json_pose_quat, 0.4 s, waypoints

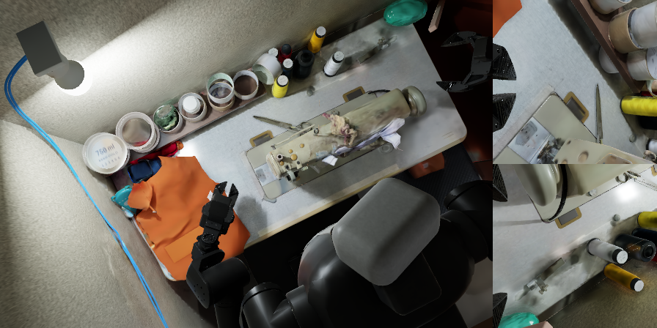R 342 -462 237, 40 33 -85, 84 -51 19, 92. L 301 198 114, 51 -48 -72, -71 -70 -3, 13. Camera 248 165 1269, 8 -4 -100, -44 -90 0
{"right": {"position": [0.342, -0.462, 0.237], "rotation": [0.042, -0.827, -0.492, -0.266], "gripper": 0.092}, "left": {"position": [0.301, 0.198, 0.114], "rotation": [0.131, 0.852, -0.364, 0.352], "gripper": 0.013}}

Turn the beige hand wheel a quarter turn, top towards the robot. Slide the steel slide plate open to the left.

{"right": {"position": [0.302, -0.414, 0.241], "rotation": [0.016, -0.767, -0.631, -0.115]}, "left": {"position": [0.261, 0.134, 0.060], "rotation": [0.171, 0.813, -0.472, 0.296], "gripper": 0.000}}
